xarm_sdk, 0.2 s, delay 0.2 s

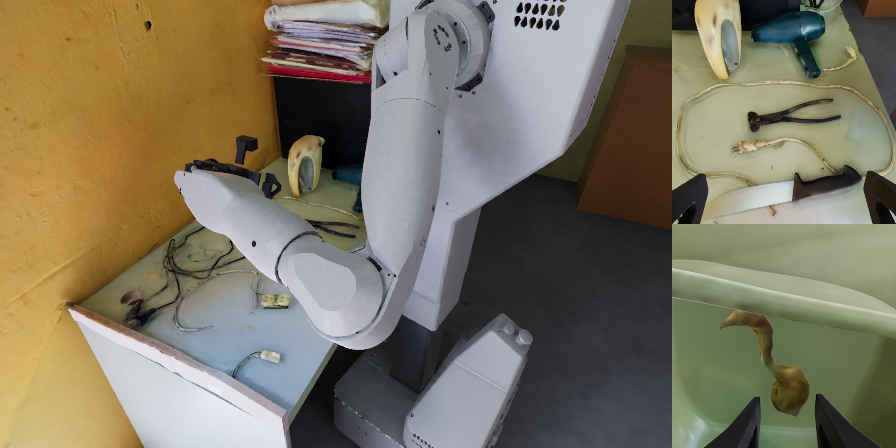R 349 -418 36, 8 -2 -100, 26 97 0, 31. L 332 302 281, 15 -87 -47, -98 -17 1, 89. Camera -353 864 770, 52 -64 -57, -78 -63 0
right.set_servo_cartesian([349.1, -417.9, 35.9, 179.8, 4.6, 165.1])
right.set_gripper_position(290)
left.set_servo_cartesian([332.1, 302.4, 280.7, 178.7, -61.7, -78.8])
left.set_gripper_position(840)

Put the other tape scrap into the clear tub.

right.set_servo_cartesian([347.1, -413.6, 94.7, 180.5, 4.9, 166.9])
right.set_gripper_position(295)
left.set_servo_cartesian([332.1, 302.5, 280.8, 178.7, -61.7, -78.8])
left.set_gripper_position(839)
